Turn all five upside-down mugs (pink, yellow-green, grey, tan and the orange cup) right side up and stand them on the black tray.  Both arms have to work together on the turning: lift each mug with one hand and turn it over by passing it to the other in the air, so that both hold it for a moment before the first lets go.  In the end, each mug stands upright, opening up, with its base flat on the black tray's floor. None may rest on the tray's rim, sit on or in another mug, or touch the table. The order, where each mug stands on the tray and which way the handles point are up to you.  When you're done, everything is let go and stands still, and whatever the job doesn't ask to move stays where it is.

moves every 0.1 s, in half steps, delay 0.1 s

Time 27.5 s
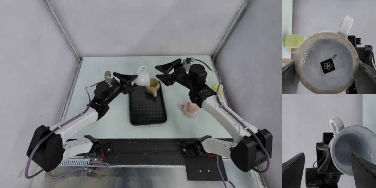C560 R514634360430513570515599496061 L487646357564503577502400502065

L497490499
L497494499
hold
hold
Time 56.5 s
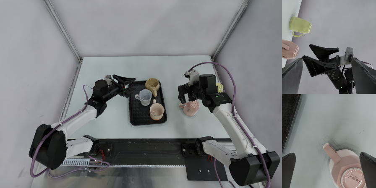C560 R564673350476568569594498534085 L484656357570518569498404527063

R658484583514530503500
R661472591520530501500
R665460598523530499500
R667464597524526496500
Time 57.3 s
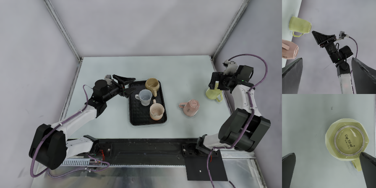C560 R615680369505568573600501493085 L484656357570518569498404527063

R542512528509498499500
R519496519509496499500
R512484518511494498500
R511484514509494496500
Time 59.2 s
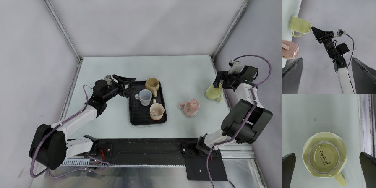C560 R620681374505564577600499494085 L484656357570518569498404527063

R496550505509500496500
R490576495501500502500
R487584491498500504500
R487576491494500506500
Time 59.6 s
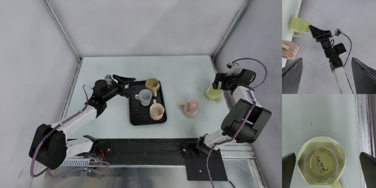C560 R621687374506561579600498494085 L484656357570518569498404527063

R484570486493500507500
R486556485492502505500
R486548483492502505500
R486542483492502505500
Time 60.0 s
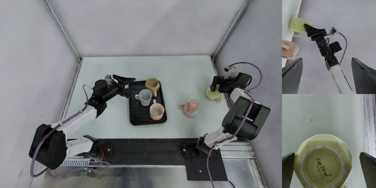C560 R620693374505562578600499494085 L484656357570518569498404527063

R486540483492502505500
R486538483492502505500
R486536483492502505500
R486534483492502505500
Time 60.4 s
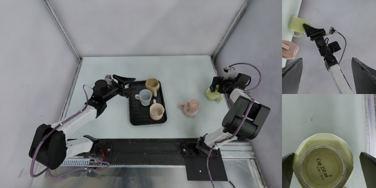C560 R620694374505562578600499494085 L484656357570518569498404527063

R486532483492502505500
R486532483492502505500
R487528484493502504500
R493518490
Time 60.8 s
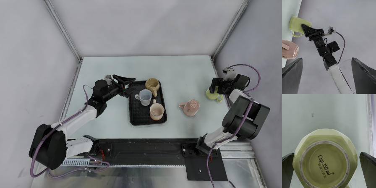C560 R619697372504564577600501494085 L484656357570518569498404527063

R500506496
hold
R504496502
R501496502
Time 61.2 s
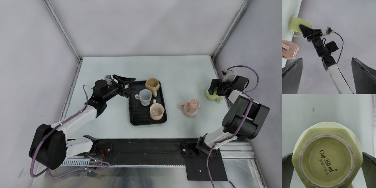C560 R619698371504565576600501493085 L484656357570518569498404527063

R501498502
hold
hold
R498498501500500500460
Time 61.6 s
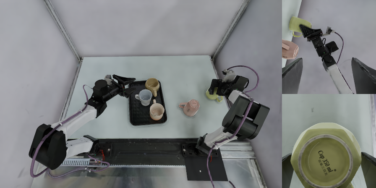C560 R619698371505565576600501493085 L484656357570518569498404527063

R498498501500500500460
R500498500500500500460
R500498500500500500460
R500498500500500500460
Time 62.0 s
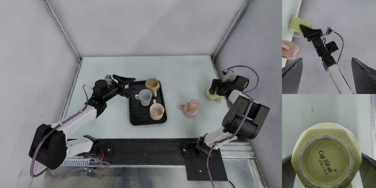C560 R619698371505565576600501493077 L484656357570518569498404527063

R497498495496500500490
R495498492494500502490
R490490485491500504490
R487482480487500506490
R476458470483502514490
R466436465482502516490
R436394467488504529490
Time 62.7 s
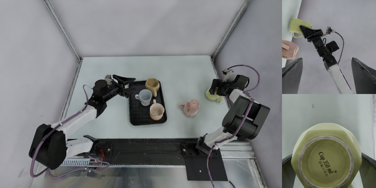C560 R618698369503569572600504492077 L484656357570518569498404527063

R410354479498506537490
R382324498511506550490
R358314508522506560490
R339330509523504573490
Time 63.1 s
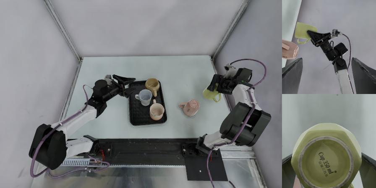C560 R605680366493572569596522486077 L484656357570518569498404527063

R329348503523502583490
R326356503522502590490
R328352506527502594490
R327352505531502596490
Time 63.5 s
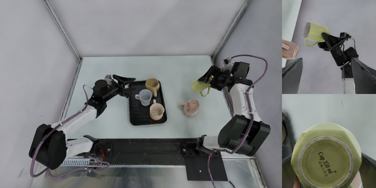C560 R582665367472561574581556484077 L484656357570518569498404527063

R329358503533500600490
R331364500533500600490
R337362498536502600490
R342362495538504597490
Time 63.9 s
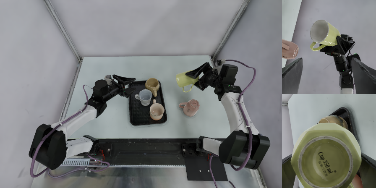C560 R556656366453540579548586486077 L484656357570518569498404527063

R351358491541506593490
R357370488539508582490
R359380484535508577490
R370404479529504560490
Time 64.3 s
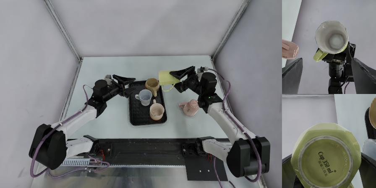C560 R530651362442518579516598489077 L484656357570518569498404527063

R384424479524500544490
R420446487518498529490
R442462487515496516490
R472458494516498514490
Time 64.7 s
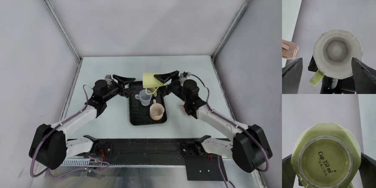C560 R512652357435512575506599489077 L484656357570518569498404527063

R490448499519502511490
R498440501520502513490
R502438503520504513490
R500438500520502513490
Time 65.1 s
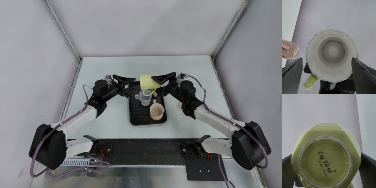C560 R510653357435513575506599488077 L484656357570518569498404527063

R500438500520502513490
R499440498520500513490
R499444498519500511490
R499452498515500509490
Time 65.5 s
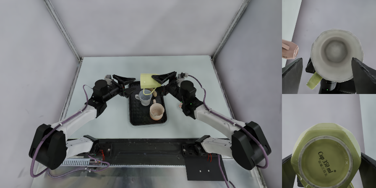C560 R510650357436509576504600492077 L484656357570518569498404527063

R501464497512500507490
R501474497508500505490
R502482499
R500490500
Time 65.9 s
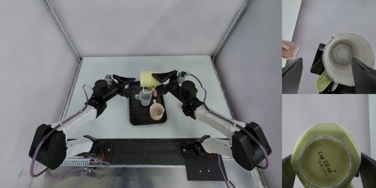C560 R510646357435503576501600497077 L484656357570518569498404527063

hold
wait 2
L508496505501500497500
L519494507501502494500
L536496512498504494500
